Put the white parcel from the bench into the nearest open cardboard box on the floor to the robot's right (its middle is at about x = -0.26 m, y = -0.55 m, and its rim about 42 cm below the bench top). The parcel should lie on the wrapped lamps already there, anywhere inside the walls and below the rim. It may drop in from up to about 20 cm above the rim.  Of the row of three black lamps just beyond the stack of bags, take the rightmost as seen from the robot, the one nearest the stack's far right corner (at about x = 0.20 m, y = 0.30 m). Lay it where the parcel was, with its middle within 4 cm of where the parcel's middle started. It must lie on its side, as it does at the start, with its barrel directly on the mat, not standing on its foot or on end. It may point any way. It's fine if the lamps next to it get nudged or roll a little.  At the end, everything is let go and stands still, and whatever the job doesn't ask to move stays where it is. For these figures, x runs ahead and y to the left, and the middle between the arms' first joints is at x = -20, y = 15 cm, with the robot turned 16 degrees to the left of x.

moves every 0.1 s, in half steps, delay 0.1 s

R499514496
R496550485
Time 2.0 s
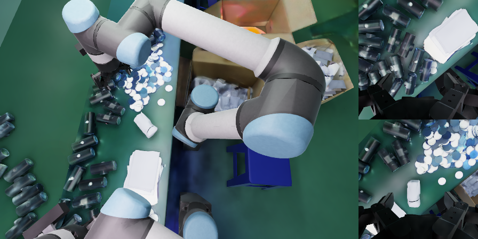C572 R445654337498600501571501570085 L438657215502600500574499567085

R495602468
R499660446499500498500
R514712425497498497500
R534744407
R536698421
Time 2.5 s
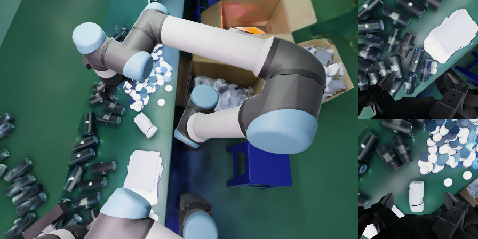C572 R444671332498600501571501570085 L438657215502600500574499567085

R555700416
R572688417499500496500
R579676419
R574644433
R557600452
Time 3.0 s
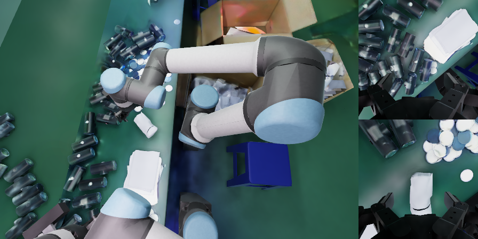C572 R452700320498600500571501571085 L438657215502600500574499567085

R540562472
R525534485
R514518492
R509512495
R507508496
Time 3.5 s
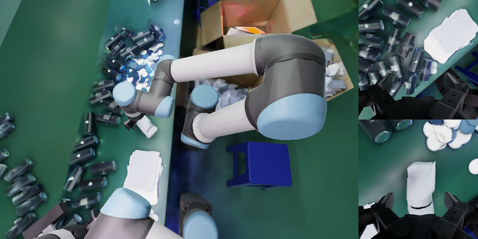C572 R457709315499600500571501571085 L438657215502600500574499567085

R506506498
R504504499
hold
hold
hold
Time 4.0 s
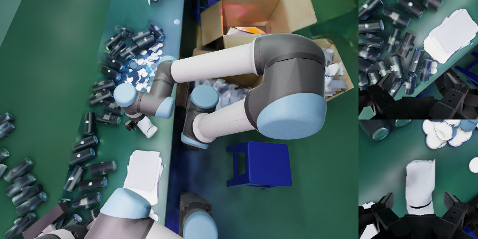C572 R458710315500600500571500571085 L438657215502600500574499567085

hold
L499502502
L491510511500494500500
L479520523500486500500
L467534539500478500500
L456550556500470500500
L448566571498462501500
L441582586498454501500
L438596597498446501500
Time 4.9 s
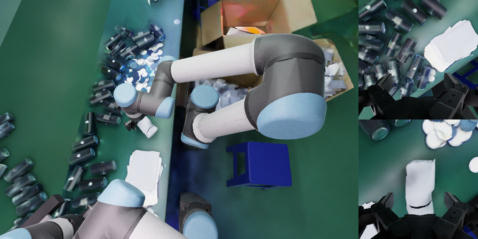C572 R458710315500600500571500571085 L432662221501600500565499576085

L439608607498440501500
L443618614498436501500
L448626617498434501500
L455632619500434500500
L463634617500432500500
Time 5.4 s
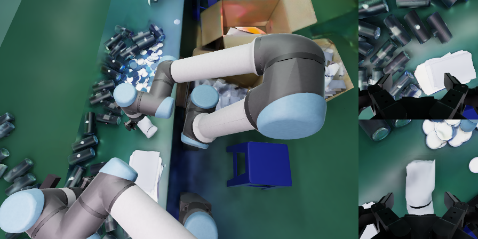C572 R457710315500600500571500571085 L423677237501600500539500592085

L472634614500434500500
L481632609500436500500
L491628600500438500500
L499618590498444501500
L504608578498448501500
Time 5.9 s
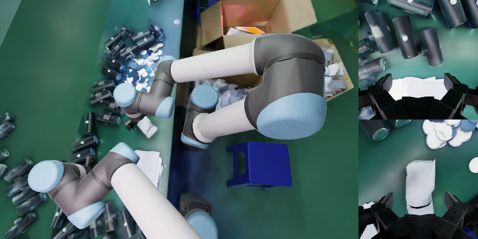C572 R457710315500600500571500571085 L418697254501600500505500600085

L506592565498456501500
L507576552500464500500
L506556536500474500500
L507538523500484500500
L506522513500492500500
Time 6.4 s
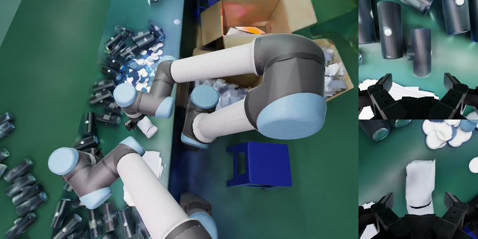C572 R457710315500600500571500571085 L419709263500600500483500599085

L504514507
L503508503
L502506501
L502504499
hold
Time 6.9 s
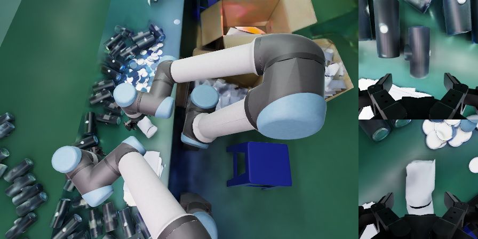C572 R457710315500600500571500571085 L419712264500600500481500598085

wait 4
R502512499 L502510501
R504524501500504500500 L504522505
R506534500 L504534507
R508540500499506498500 L505538509
R508546500 L504542507
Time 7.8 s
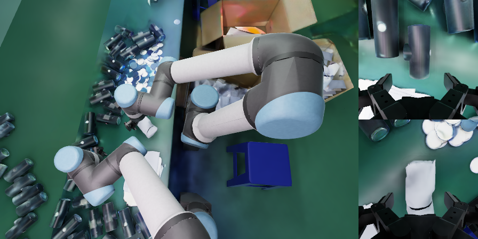C572 R457712315499600500571500570085 L420714265500600500481500598085

R506548500 L504544505
R506552500 L503546503
R504552499 L501546502
R504554499 L501546502
R504554499 L501546502
